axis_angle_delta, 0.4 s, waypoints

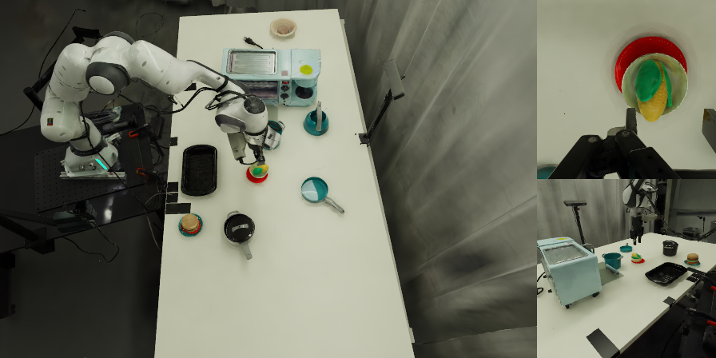R 635 -241 142, -1 1 -100, 0 100 1, 56. Camera 474 -960 1403, 12 43 -89, 96 -29 -1

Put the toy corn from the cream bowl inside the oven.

position: 0.4 0.1 -7.8; rotation: -0.21 -0.24 -0.95 2.0; gripper: 5.0
